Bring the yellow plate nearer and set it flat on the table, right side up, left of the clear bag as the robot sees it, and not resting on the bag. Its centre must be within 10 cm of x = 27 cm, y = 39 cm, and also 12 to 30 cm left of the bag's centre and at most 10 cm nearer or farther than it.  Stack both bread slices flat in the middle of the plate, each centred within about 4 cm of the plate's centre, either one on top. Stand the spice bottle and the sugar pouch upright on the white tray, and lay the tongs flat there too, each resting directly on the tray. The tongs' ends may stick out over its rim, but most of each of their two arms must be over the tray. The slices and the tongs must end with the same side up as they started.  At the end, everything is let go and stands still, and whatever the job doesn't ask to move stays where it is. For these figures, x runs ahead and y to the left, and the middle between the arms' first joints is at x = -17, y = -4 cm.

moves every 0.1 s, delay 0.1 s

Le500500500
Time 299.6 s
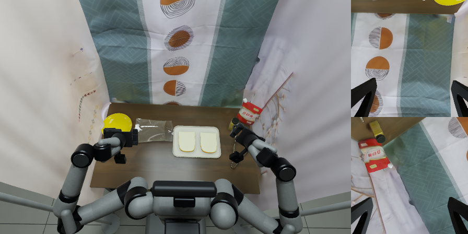C558 R578690355499564577417457535089e607716258 L449692358504563577400501504089e408708269

L498499502e500500501
L496499504500499499500e499500502
L494501507500498498500e499501503
L492501509500498497500e499501504
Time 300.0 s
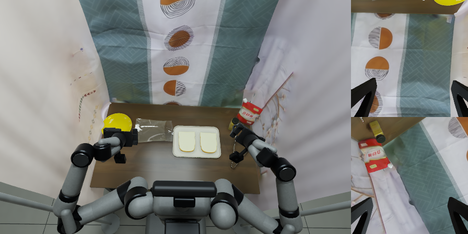C558 R578690355499564577417457535089e607716258 L449692358504563577400501504089e408708270

L491499511500498496500e499501505
L489499512500497495500e498501506
L487499514500497495500e498502507
L486499516500497495500e498502508
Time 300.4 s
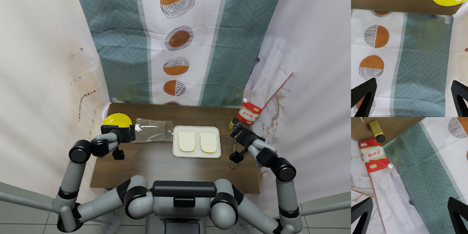C558 R578690355499564577417457535089e607716258 L445693363504564577400505501089e407708272

L485499518500496494500e498502509
L484499519500496493500e498502509
L483500520500496493500e498502509
L483501521500496493500e498502510
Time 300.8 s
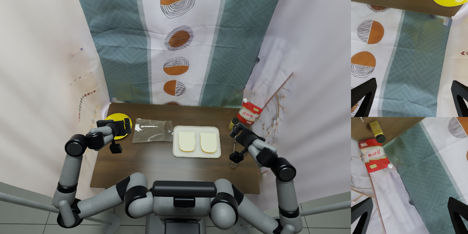C558 R578690355499564577417457535089e607716258 L439693370505564576401512496089e406709276

L483503522500496493500e498502511
L483504524500496493500e498502512
L483505525499496493500e498502514
L485507525499496493500e498501515
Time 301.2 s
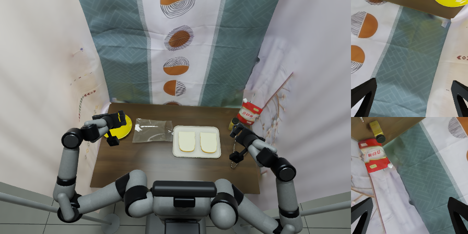C558 R578690355499564577417457535089e607716258 L433696379506565575403521490089e405709280

L486507526499496494500e498501514
L487510526499496494500e499501515
L489512527498497494500e499500516
L492513527498498494500e499500517
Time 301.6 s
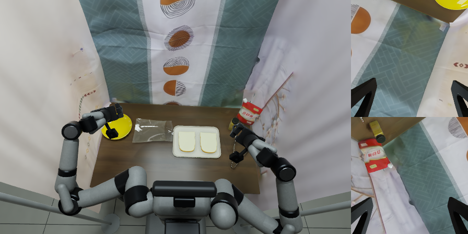C558 R578690355499564577417457535089e607716258 L428701390508567574405528484089e405709286

L494514527498498495500e500499517
L497515527498498496500e500498518
L500518527497499496500e500497518
L504519526497499497500e501496519
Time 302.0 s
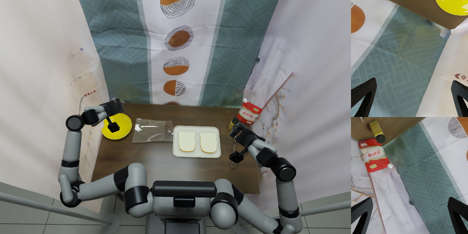C558 R578690355499564577417457535089e607716258 L426708399509570571407532481089e404709293

L506519525497500498500e502495519
L511521523497501499500e502494519
L512522522496501500500e503493519
L516523520496503501500e504492519
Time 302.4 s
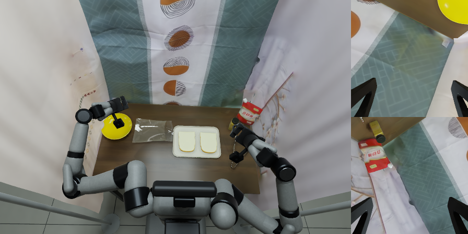C558 R578690355499564577417457535089e607716258 L429720410511575565408532478089e405707301

L517522519497503502500e504492519
L520522516497504504500e505491518
L521524513496505505500e505490518
L522524511497506506500e506488517
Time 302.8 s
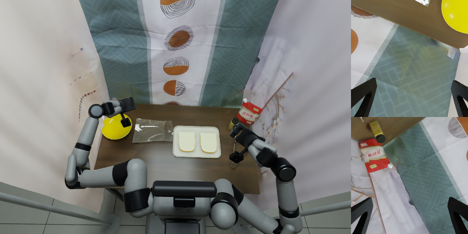C558 R578690355499564577417457535089e607716258 L437732416510580559405526481089e407703308

L522522509497506507500e506488516
L523522505497507507500e507487515
L522523503498508508500e507486513
L519523500498508510500e507486512
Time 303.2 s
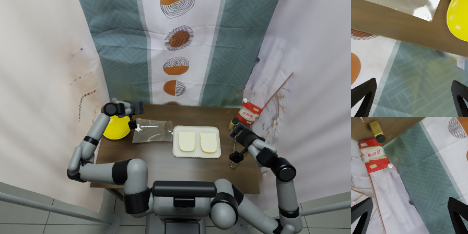C558 R578690355499564577417457535089e607716258 L445742418507584554402516488089e409699313

L517523497498509511500e507486512
L516521495499510511500e507485510
L513521493499510511500e507484509
L510520492499510512500e508484509
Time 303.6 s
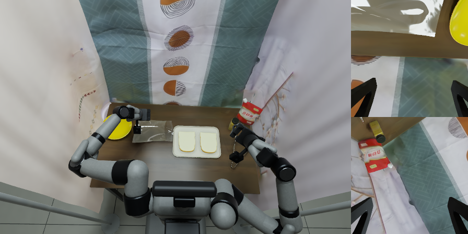C558 R578690355499564577417457535089e607716258 L453755415500587550400498503089e412693318

L506519491499511513500e508484508
L503517490499511513500e508484507
L500516488499511513500e507484505
L496515488500512513500e507484504
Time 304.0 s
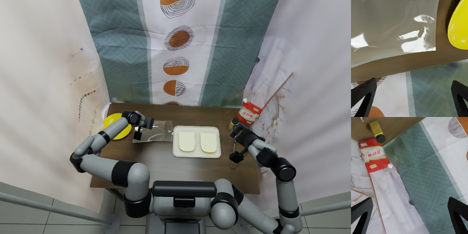C558 R578690355499564577417457535089e607716258 L454765409491587548404480518089e415687321

L493514487500512513500e507484503
L489513487499511514500e507484502
L488510488499511513500e507485502
L487508488500511512500e506485501
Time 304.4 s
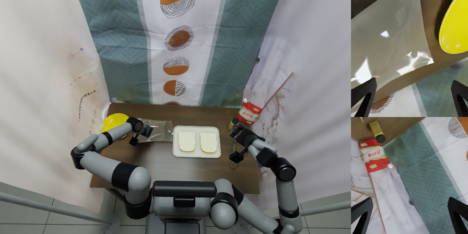C558 R578690355499564577417457535089e607716258 L451772402482585549414462534089e418681322

L484508488500511512500e506486500
L481507488499511513500e506487500
L481504490499510512500e505488500
L482503490499509511500e505488499
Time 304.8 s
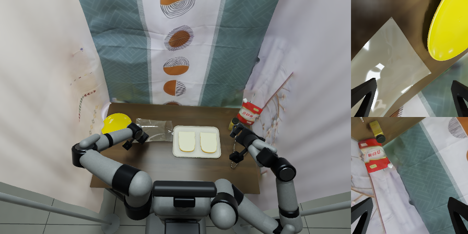C558 R578690355499564577417457535089e607716258 L443775397474582551428448547089e420675321

L481503490499509510500e505489499
L481502490498508510500e504489498
L481500492498507509500e504490498
L483499493499507508500e504491498
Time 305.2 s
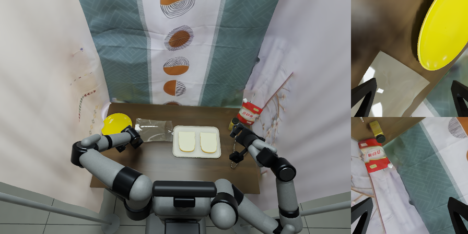C558 R578690355499564577417457535089e607716258 L436777392469579553442440555089e421671321

L483500493499506508500e503492498
L485500494498505507500e502494498
L488499496498505505500e502494499
L489499495499504504500e502495498
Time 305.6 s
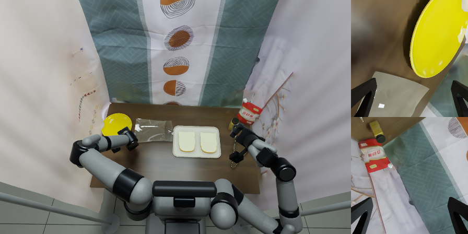C558 R578690355499564577417457535089e607716258 L430777390465577554452436560089e422668320

L491500496499502503500e501496499
L496500499e501498500
L498500499e501499500
L499501498
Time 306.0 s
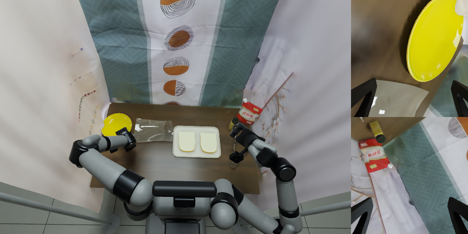C558 R578690355499564577417457535089e607716258 L427776388464576555456435562089e423667320

L499502498
L499502498
L499502498
hold
hold
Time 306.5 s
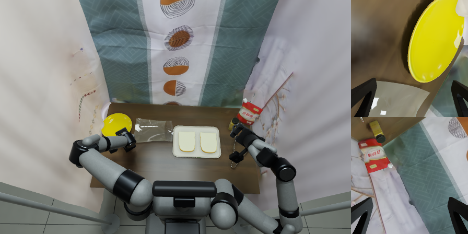C558 R578690355499564577417457535089e607716258 L427777388464576554457435562089e423667320

hold
L497507503500501501481
L495513506500501501481
L494518506499501500471
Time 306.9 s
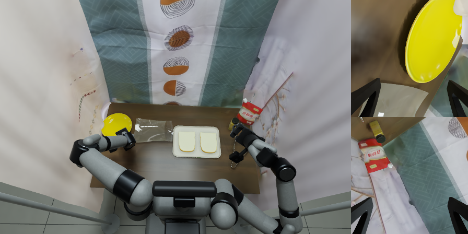C558 R578690355499564577417457535089e607716258 L426777389464575555458434562079e423667320

L496519506499500500481
L496517510500500500482e510510514
L497517513501500499492e512510515
L496516512500500499490
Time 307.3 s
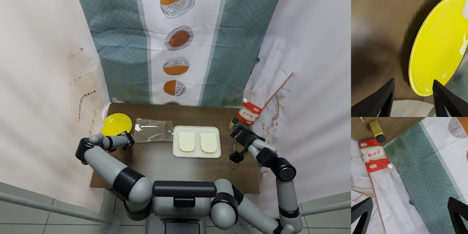C558 R578690355499564577417457535089e607716258 L422785393463575555459434563043e425673325

L495516511500500499495
L496517508499500499487
L499514509500500499490
L503505509501500499495
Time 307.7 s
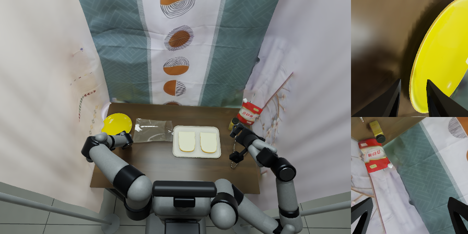C558 R578690355499564577417457535089e607716258 L418791395463575554460434564027e428677328

L506500507e506500505
L505498506501499498475e505498504
L502499502501499499475
L500500500500499500489
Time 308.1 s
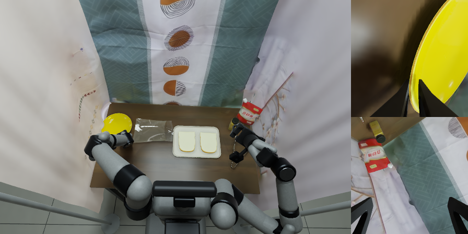C558 R578690355499564577417457535089e607716258 L420792398464575555459434563008e430678330

L499501499500499500495
L500501499500499500495
L500501499500499500495
L500493499506499503495
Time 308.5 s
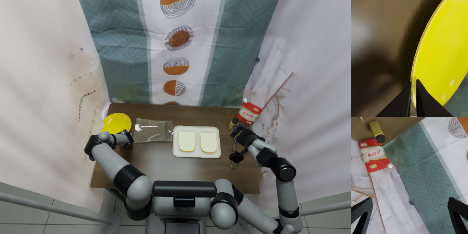C558 R578690355499564577417457535089e607716258 L420791398464575555459434563005e430678330

L500484500511500508495
L502480499513501510496
L497477499513500510497
L495484500508500507498
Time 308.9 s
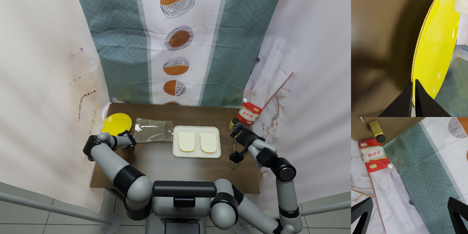C558 R578690355499564577417457535089e607716258 L421787399458563566465422552003e429677329

L495491501503500503498
L497495501
L496495502
L496496502
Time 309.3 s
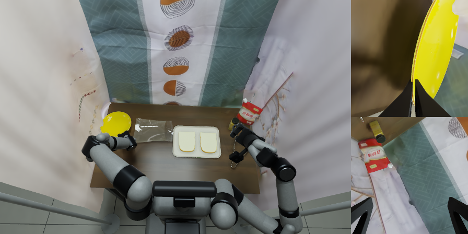C558 R578690355499564577417457535089e607716258 L421784398456559568467419549003e428676328

L496496502
L497496501
L498498500
hold
hold
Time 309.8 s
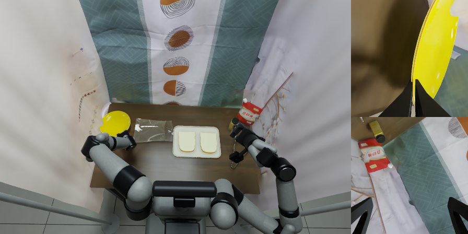C558 R578690355499564577417457535089e607716258 L420783399455558568468418548003e428675328

hold
L509492483501493501498
L518485465501486501498
L524490461500483499498
L521492471502483499498
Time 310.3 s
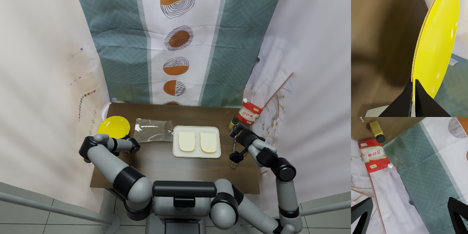C558 R578690355499564577417457535089e607716258 L422782389447557563466418546003e427674327

L517510481502485498498
L511527483500486497498
L511529489497492495498
L509517501498497494498
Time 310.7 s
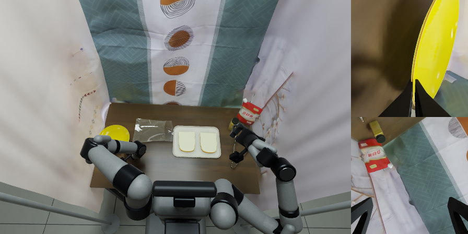C558 R578690355499564577417457535089e607716258 L426785377435557550457418537003e426678327

L507509509499498492498
L506510509498499492498
L506507507498499494498
L506504504499499496498
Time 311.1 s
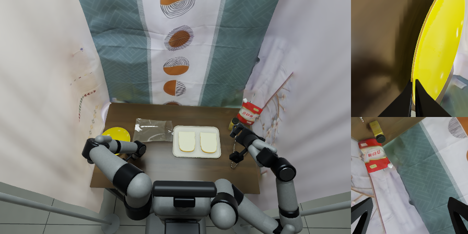C558 R578690355499564577417457535089e607716258 L427790377437563546451422539003e427680328

L507503503500499496523
L508503503500500496523
L507502503500500497518
L506501504
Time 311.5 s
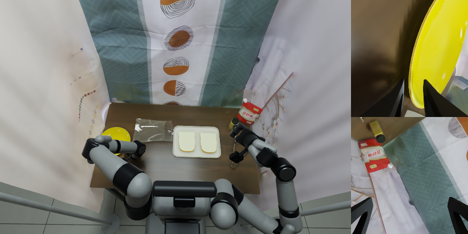C558 R578690355499564577417457535089e607716258 L427791376438564545449424540024e427681328

L505501504
L503500502
hold
L504497499500500500514
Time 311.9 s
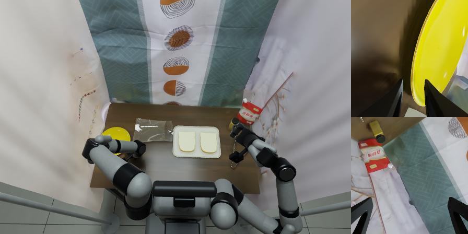C558 R578690355499564577417457535089e607716258 L428791377439565545448424540025e427681328

L507493497500500500514
L510488494501499500513
L514484491501499500507
L511478491500500501506
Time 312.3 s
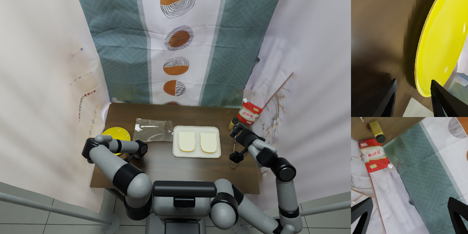C558 R578690355499564577417457535089e607716258 L433789376440566545447425540042e427679328

L506473491
L502466492
L501463492
L497476495
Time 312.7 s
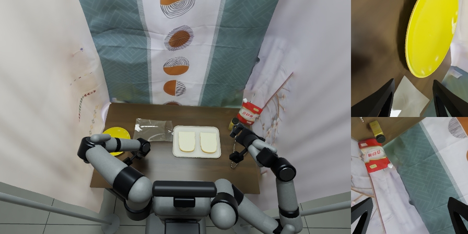C558 R578690355499564577417457535089e607716258 L438780374441566546446425539045e426673326

L495492496
L495500494
L495501494
L494501494
L494501494
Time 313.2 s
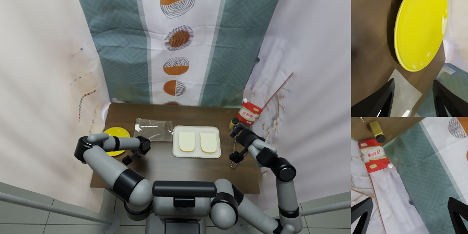C558 R578690355499564577417457535089e607716258 L438773374440566546447424538045e426668324

L495501494
L497502495
L499501497
hold
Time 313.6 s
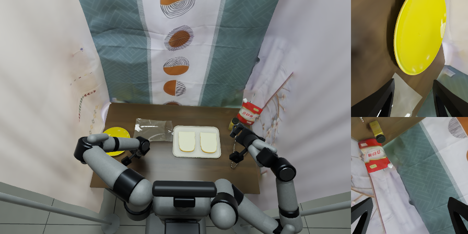C558 R578690355499564577417457535089e607716258 L437773373439565545448424539045e425668323

hold
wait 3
R500500501e500500500
R502500503e501500502
R504501505500500502500e501501503
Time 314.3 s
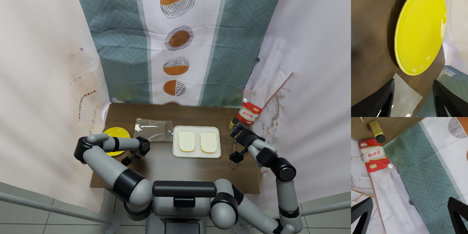C558 R578690355499564577417457535089e607716258 L437774373439565545448424539045e425668323

R508501509501501503500e501502504
R509498512502501504500e502502506
R511499515502501504500e503503508
R513500517502501505500e503503510
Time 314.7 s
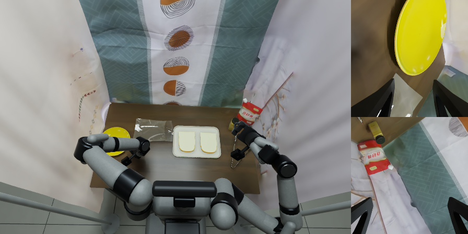C558 R580692358497564577418455535089e607716259 L437774373439565545448424539045e425668323

R513500519502501505500e503504511
R514501521503501506500e504504512
R514502524503501506500e504504513
R515505526502502506500e504503514
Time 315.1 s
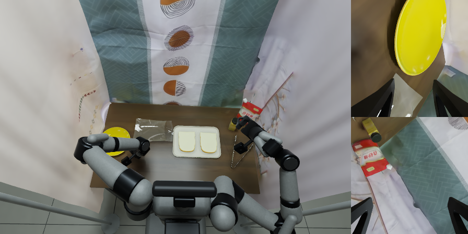C558 R586694367493563578422448535089e609718264 L437774373439565545448424539045e425668323

R514506527502502506500e504503516
R513508528502501506500e504503517
R512510530501500506500e504503518
R510512531501500506500e504502519
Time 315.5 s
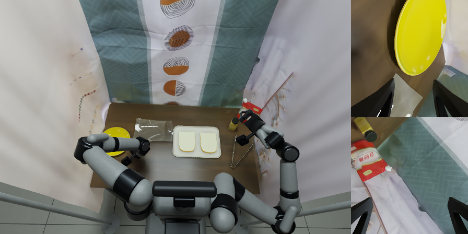C558 R592699378489562578427441536089e611719270 L437774373439565545448424539045e425668323

R507513532501500505500e503502519
R504516532501500504500e503502520
R501518532501499503500e503501520
R497520532500498503500e502500521
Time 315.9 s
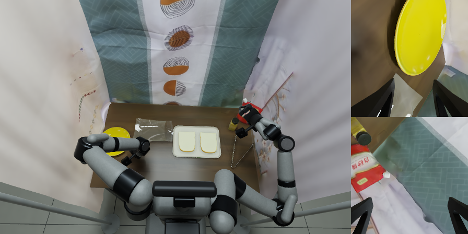C558 R594707390485562577431438537089e612720277 L437774373439565545448424539045e425668323

R494522531499498503500e502499522
R490522529499497502500e501498521
R486524527499496501500e501498521
R483525526499495500500e500497521
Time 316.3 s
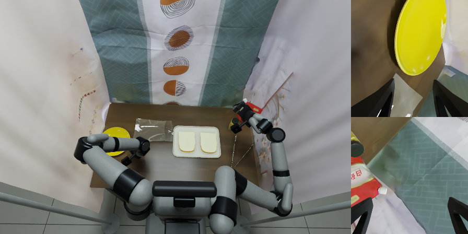C558 R591719402480564574431437536089e613720286 L437774373439565545448424539045e425668323

R479526523499494499500e499496520
R477526520500494498500e499495519
R474526516499493497500e499495518
R472528512498492497500e498494519
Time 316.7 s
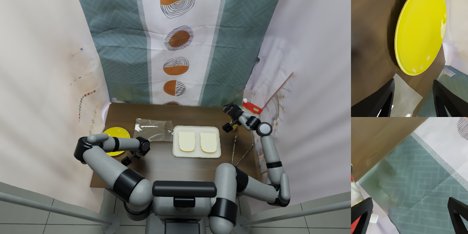C558 R581735411474568569427440531089e613718294 L437774373439565545448424539045e425668323

R470526509499491496500e498493518
R469526506499490495500e498492517
R470526503499490495500e497492516
R471525499500490495500e497492514
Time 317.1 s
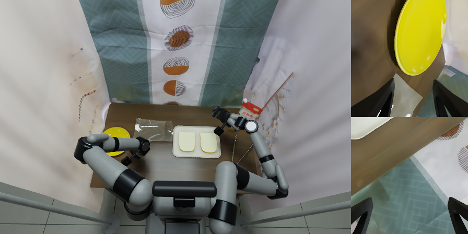C558 R568749413469573561419446523089e612715301 L437774373439565545448424539045e425668323

R471524495500490495500e497491512
R472524492499489495500e497491512
R475522491499489494500e497491512
R478520489500489494500e497491510
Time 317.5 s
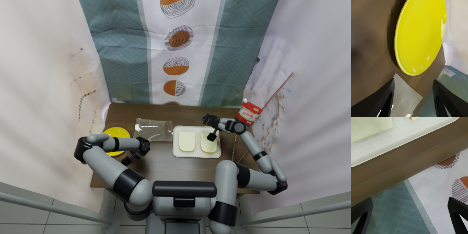C558 R557761409466576555413452513089e611713305 L437774373439565545448424539045e425668323

R479519487500489495500e497491509
R482520486500490495500e497492508
R485517486500491495500e498492507
R487514486500491496500e498493506
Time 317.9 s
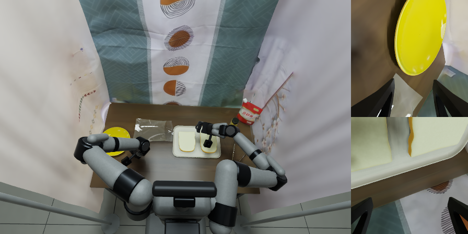C558 R548771402465581547408460500089e610710309 L437774373439565545448424539045e425668323

R489512488500492496500e498493506
R491511489500493496500e498494505
R492509491500494497500e498495504
R495506493501495498500e499496503
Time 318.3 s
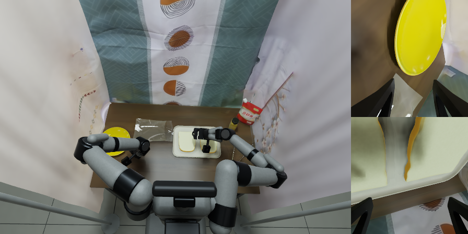C558 R543778395464584541407466489089e609707311 L437774373439565545448424539045e425668323

R497504495501497499500e499497502
R498502498e500498501
Re500499501
R500498502
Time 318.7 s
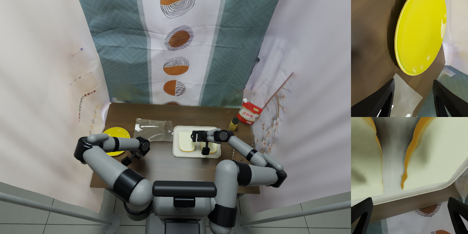C558 R541780393464584540407467485089e608706311 L437774373439565545448424539045e425668323

hold
hold
hold
hold
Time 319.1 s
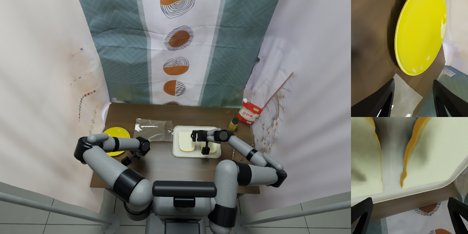C558 R541780393464584540407467485089e608706312 L437774373439565545448424539045e425668323

hold
R500500500500499500491 L517484506501498492490
R500500500500499500491 L534468511501496484490
R500501499499500499485 L545456520503495479483
R500501499499500499490 L544452526505494479489
